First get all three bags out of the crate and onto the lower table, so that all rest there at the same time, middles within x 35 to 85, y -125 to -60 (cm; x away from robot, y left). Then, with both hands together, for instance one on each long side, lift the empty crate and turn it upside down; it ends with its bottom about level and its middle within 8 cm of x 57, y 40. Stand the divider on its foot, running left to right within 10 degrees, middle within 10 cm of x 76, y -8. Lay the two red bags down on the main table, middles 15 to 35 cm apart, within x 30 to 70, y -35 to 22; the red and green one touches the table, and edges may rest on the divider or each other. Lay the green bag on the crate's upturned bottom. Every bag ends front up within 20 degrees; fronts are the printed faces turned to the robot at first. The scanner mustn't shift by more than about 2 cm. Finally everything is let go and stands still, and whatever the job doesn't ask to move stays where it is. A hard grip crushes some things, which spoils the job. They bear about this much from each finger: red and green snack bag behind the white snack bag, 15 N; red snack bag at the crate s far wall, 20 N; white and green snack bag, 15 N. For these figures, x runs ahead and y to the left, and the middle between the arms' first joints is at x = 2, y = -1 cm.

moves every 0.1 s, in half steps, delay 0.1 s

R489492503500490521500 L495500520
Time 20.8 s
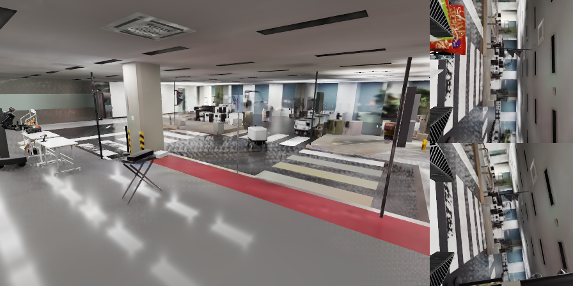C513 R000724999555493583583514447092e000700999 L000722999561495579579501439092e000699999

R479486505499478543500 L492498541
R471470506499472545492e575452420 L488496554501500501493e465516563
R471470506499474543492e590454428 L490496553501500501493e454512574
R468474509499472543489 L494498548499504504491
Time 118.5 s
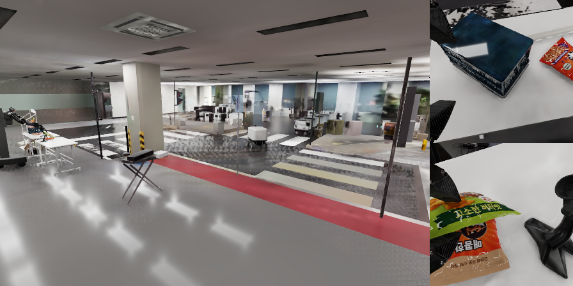C513 R000765999557581491419555478044e000685999 L000706999540587530431550447079e000679999

R497518497
R488510489
R477506487
R456504471
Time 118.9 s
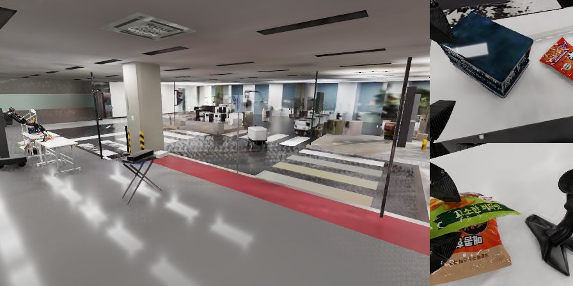C513 R000768999557582490419554478044e000685999 L000706999540587530431550447079e000679999

R442502463
R431504459
R432504462
R445504469
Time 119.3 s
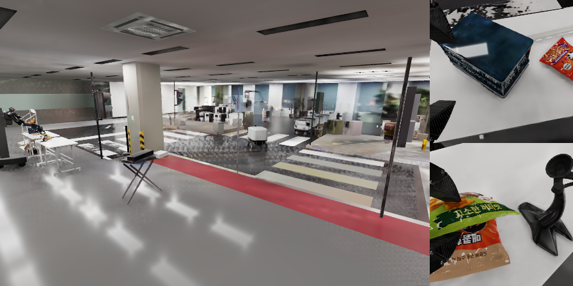C513 R000768999557581490419554478044e000689999 L000706999540587530431550447079e000679999

R459504476e475508459
R481488488e488502478
R494472497
R495450490510500492500
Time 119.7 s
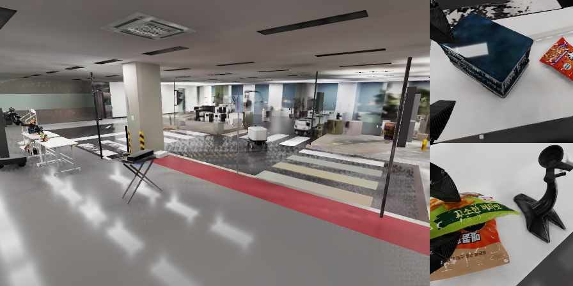C513 R000767999556582490419553477044e000689999 L000706999540587530431550447079e000679999

R492436479519500485500
R490462478512500492500
R497486489
R500496500
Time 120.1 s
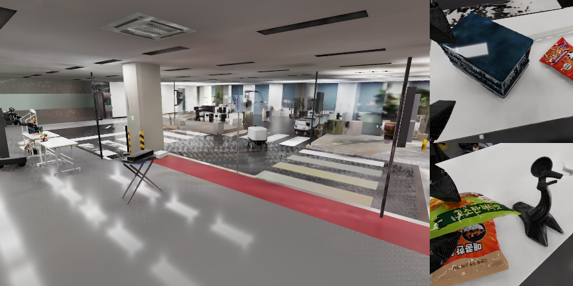C513 R000758999561579497422560483044e000686999 L000706999540587530431550447079e000679999

R501496501
R501496501
hold
hold
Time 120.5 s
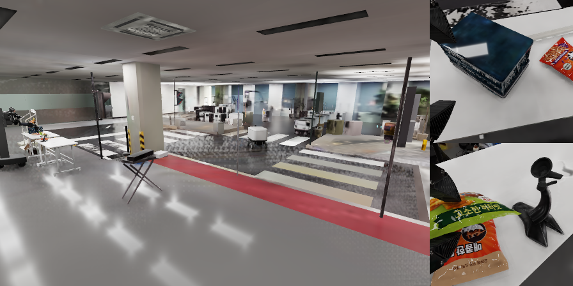C513 R000758999561579497422560483044e000685999 L000706999540587530431550447079e000679999

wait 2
R486472530503492497500
R470444559506484497500
R443424589511474497500
R421418602514468494500
R393434603514466494500
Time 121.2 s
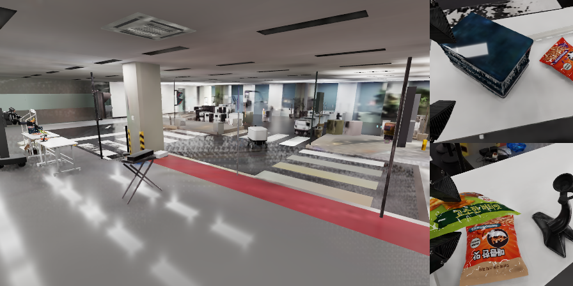C513 R000744999563577514427564474044e000683999 L000706999540587530431550447079e000679999

R379448595513468495500
R366462591513468498500e446522470
R363466589514468496500e445526474
R360470589515468498500
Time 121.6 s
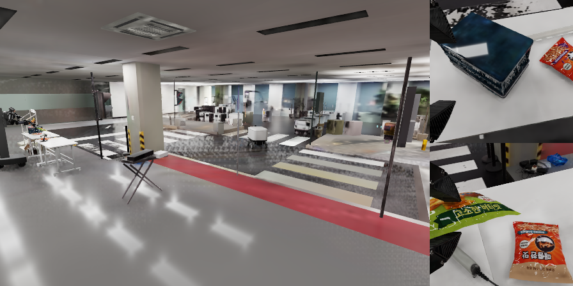C513 R000734999560572535438569464044e000684999 L000706999540587530431550447079e000679999

R363468589514468496500
R360468589513466495500
R357470589514466496500e471518496
R357470589514466496500e475526504
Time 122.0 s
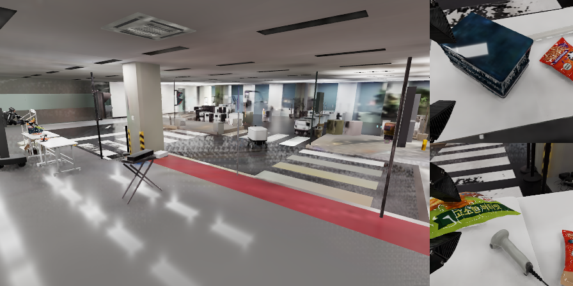C513 R000727999553566553449575458044e000686999 L000706999540587530431550447079e000679999

R357472589514468499500
R360470595515468498500
R360470597514466496500
R364478606514466496500
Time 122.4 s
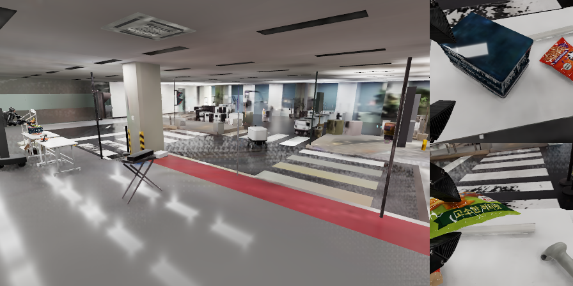C513 R000721999541558570462581455044e000691999 L000706999540587530431550447079e000679999

R368484613515466498500e474572568
R378496622513466498500e470574581
R389502626513468498500
R397506634514468496500
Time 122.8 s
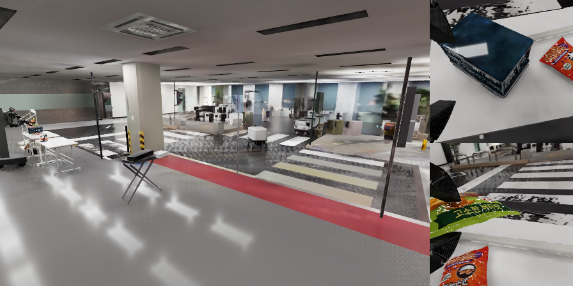C513 R000718999524550583476586455044e000704999 L000706999540587530431550447079e000679999

R402510638514466496500
R409514639513468495500
R412514639514468494500e489528614
R406514639515468495500e489520617
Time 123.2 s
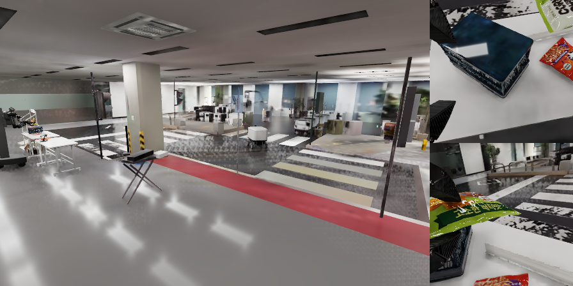C513 R000720999504541591489591460044e000712999 L000706999540587530431550447079e000679999

R410516637513468495500
R409516639511468494500
R411512640514468494500
R409514639514468494500
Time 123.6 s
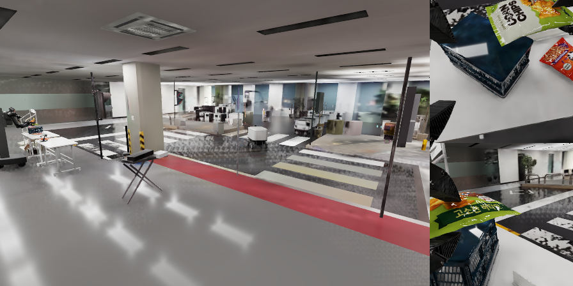C513 R000723999480530593502595470044e000712999 L000706999540587530431550447079e000679999

R412518639511468494500
R450546582498482493500
R490572526485496492500
R503574500481500494500e515484519
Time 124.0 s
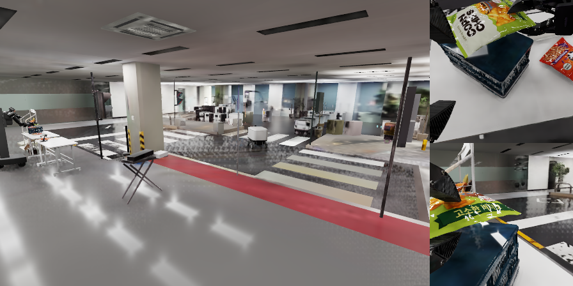C513 R000730999468529590510596473044e000706999 L000706999540587530431550447079e000679999

R496550502486500495500e518480522
R499526504493500493500
R500520500
R499504501500500500524
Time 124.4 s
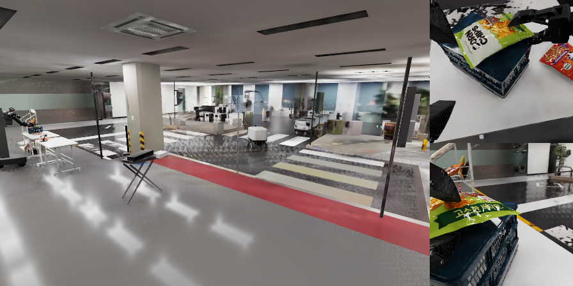C513 R000739999469538587512593464044e000703999 L000706999540587530431550447079e000679999

R497492503500500500524
R501492499500500500519e521488503
R506492497503500500508e528486501
R525500482
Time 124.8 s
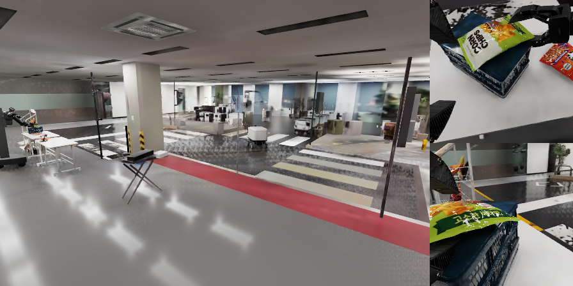C513 R000739999470537588512593465067e000702999 L000706999540587530431550447079e000679999

R535500470
R549498461
R553496456
R552466458
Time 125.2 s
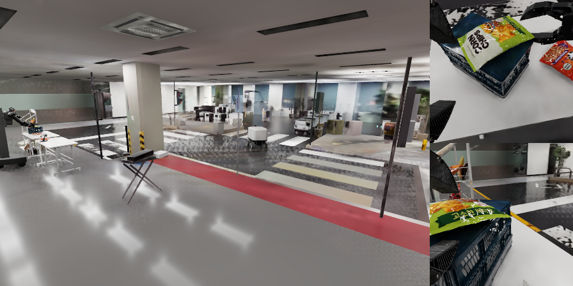C513 R000738999469537588512593465067e000702999 L000706999540587530431550447079e000679999

R549436461
R602440468497516503500
R660466470492534503500
R685484460490544502500
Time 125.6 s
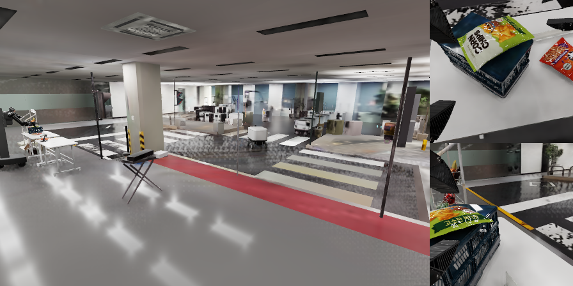C513 R000729999476539589508592462067e000700999 L000706999540587530431550447079e000679999

R675482450492542503500
R659492423492540506500
R654498402492542503500e500512414
R634512379490542505500e487514402
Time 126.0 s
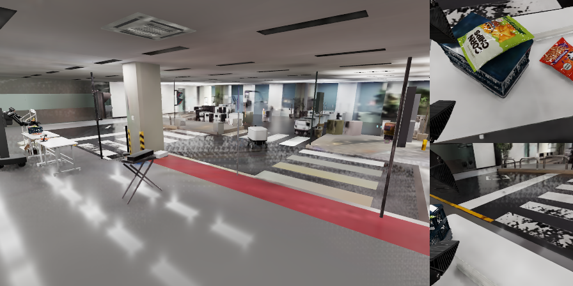C513 R000727999507546589492589455067e000699999 L000706999540587530431550447079e000679999

R622516365492542506500
R618520356490542505505
R610518354490542505505
R609520353489542506505e479490413
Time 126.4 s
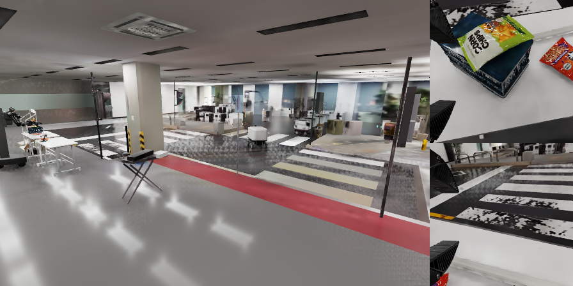C513 R000729999529551581476586454069e000699999 L000706999540587530431550447079e000679999

R612522353489542506500e475490423
R615520353490542505500
R615520353489542503500
R613520352489542503500
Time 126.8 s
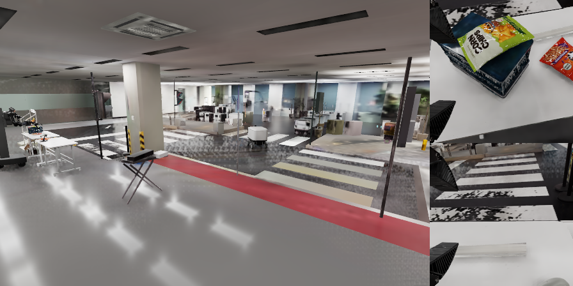C513 R000733999549558565460581458073e000696999 L000706999540587530431550447079e000679999

R612522350490542505500e478492459
R603536345490544505500e469502466
R596552338490546505500
R571572338490532505500
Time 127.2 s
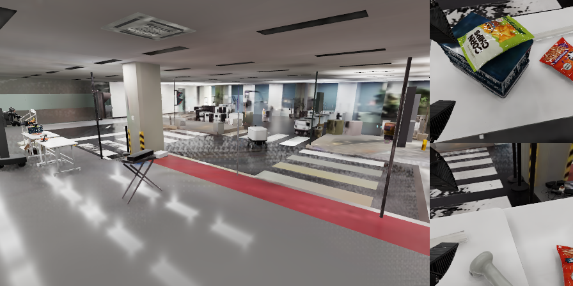C513 R000740999566564540445577469073e000693999 L000706999540587530431550447079e000679999

R557584339494522503500
R540602331494512503500e436494442
R529610332496506502500e437492448
R526614326497506503500
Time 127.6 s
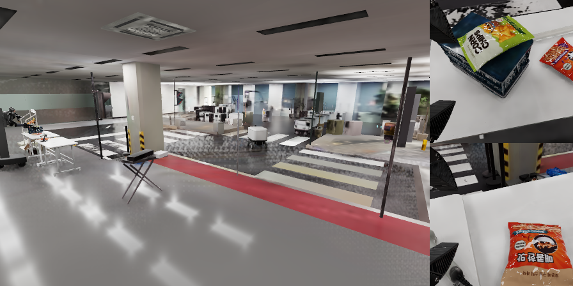C513 R000757999568564535442577472073e000691999 L000706999540587530431550447079e000679999

R524614328497504503500
R519590360
R513572390496504502500
R507534447
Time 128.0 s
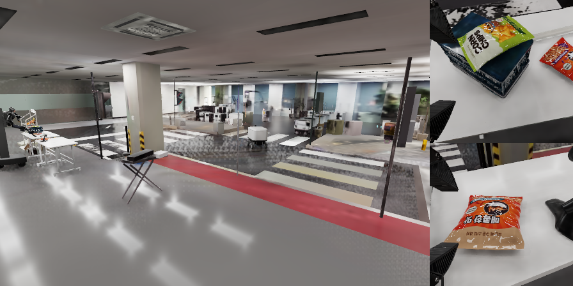C513 R000775999568565534442576472073e000689999 L000706999540587530431550447079e000679999

R502514477
hold
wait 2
R517544508499502501506
R538586515500506500506
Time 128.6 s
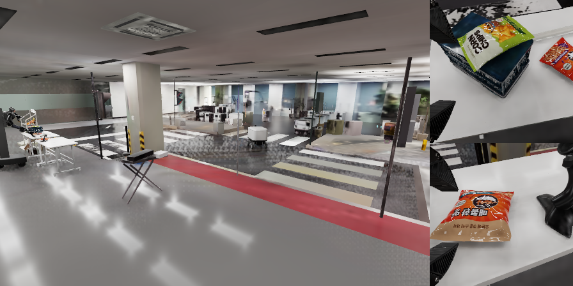C513 R000780999569565532441576472074e000691999 L000706999540587530431550447079e000679999

R539588519500504500505
R532578518
R523552513
R513532509
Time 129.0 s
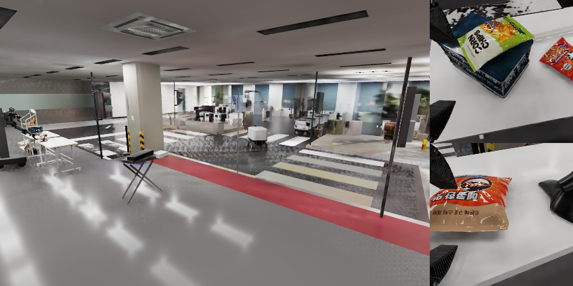C513 R000794999569565531441576473078e000697999 L000706999540587530431550447079e000679999

R507518504
R501514501
R499512501
R499512501
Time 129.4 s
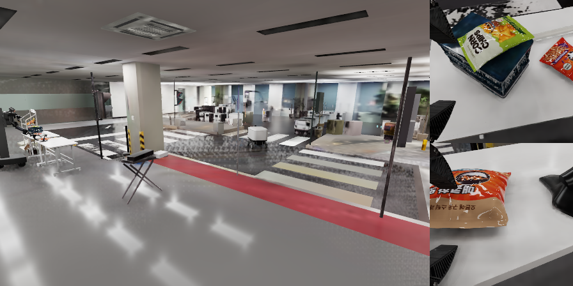C513 R000797999569565531441576473078e000699999 L000706999540587530431550447079e000679999

R499510501
R497510500
R496508502
R496508502
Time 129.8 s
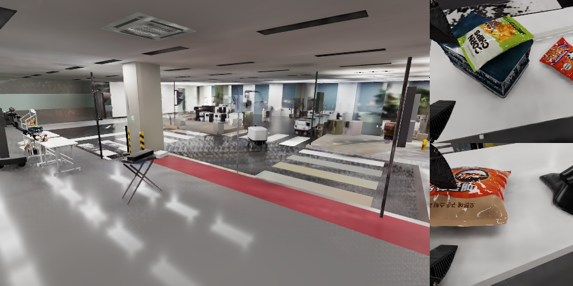C513 R000798999570565531441576473078e000699999 L000706999540587530431550447079e000679999

R494508500
R493508502
R492506500
R493506502
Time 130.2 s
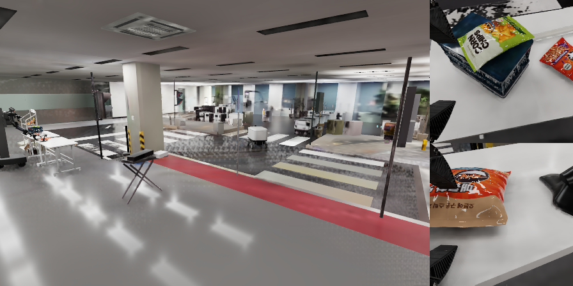C513 R000798999570565531441576473079e000699999 L000706999540587530431550447079e000679999

R494506500
R494506500
R494506500
R494506500
R494506500
R494506500
R494506500
R494506500
R494506500
R494506500
R496492499503500497500
R497480500505500491500
R522484509504500493500
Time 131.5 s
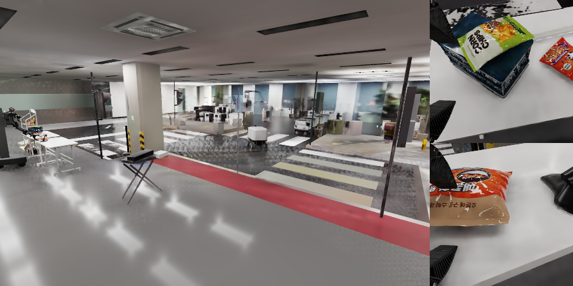C513 R000797999571563532443578474079e000699999 L000706999540587530431550447079e000679999

R548492519
R556490524
R552490517
R537492512
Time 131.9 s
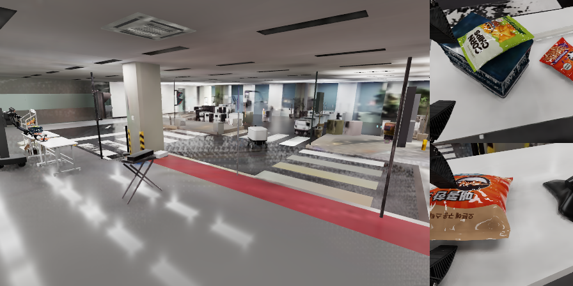C513 R000797999571562533443578474079e000699999 L000706999540587530431550447079e000679999

R526492507
R514494502499500499495
R508492500500500497495
R507492498501502499494
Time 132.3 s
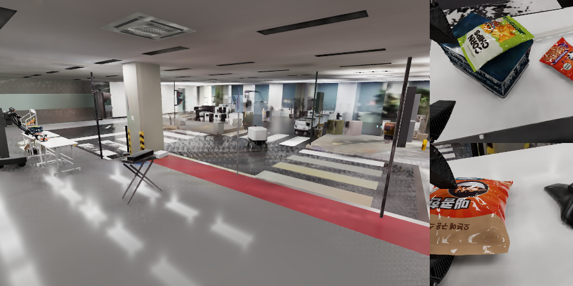C513 R000797999571562533444578474076e000698999 L000706999540587530431550447079e000679999

R507492498501502499494
R507492501500500497494
R506494500500500497494
R506494500500500500494
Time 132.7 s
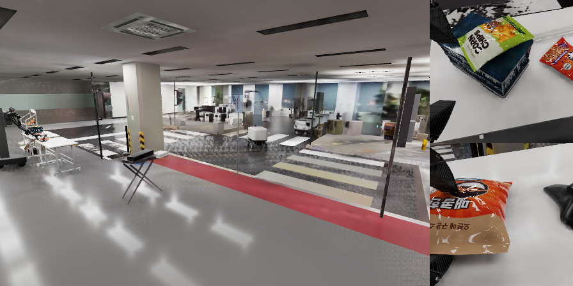C513 R000797999572562533444579474070e000698999 L000706999540587530431550447079e000679999

R504496498500500500494
R503496500500500500494
R501498499500500500494
R500500497500500500494
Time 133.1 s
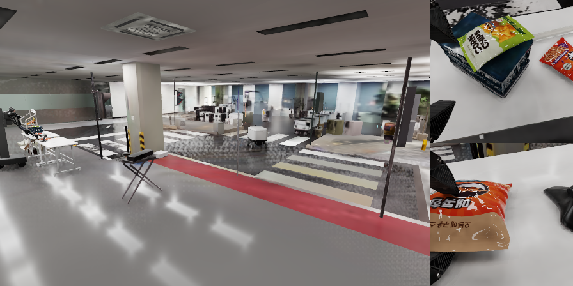C513 R000796999572561533444579475065e000698999 L000706999540587530431550447079e000679999

R500502497500500500494
R500502497500500500495
R499502499499500501495
R496502483499500501507
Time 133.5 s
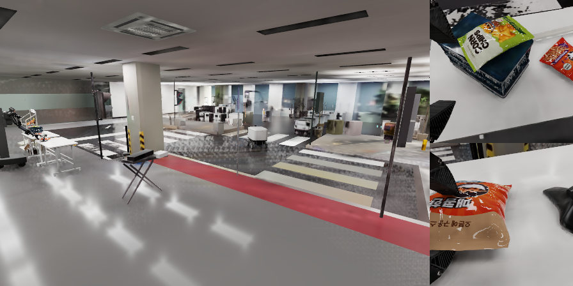C513 R000796999572561533444579475063e000698999 L000706999540587530431550447079e000679999

R494502468
R484504443500498500500
R477504428
R462506420
